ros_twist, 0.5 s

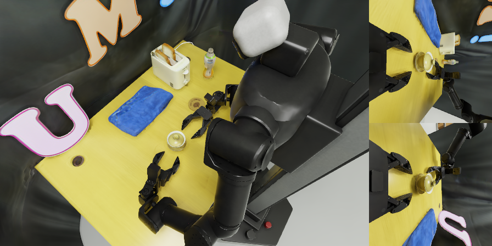R 288 44 19, 17 94 -31, 98 -18 -1, 67. L 281 186 20, 24 -92 -32, -97 -26 0, 66. Camera -25 477 1010, 31 -41 -86, -80 -60 0

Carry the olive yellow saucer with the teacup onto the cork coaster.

right_twist: {linear: {x: 0.005, y: 0.026, z: -0.015}, angular: {x: -0.01, y: -0.01, z: 0.00}}
right_gripper: {position: 0.060}
left_twist: {linear: {x: 0.008, y: -0.028, z: -0.014}, angular: {x: -0.01, y: 0.00, z: 0.00}}
left_gripper: {position: 0.060}
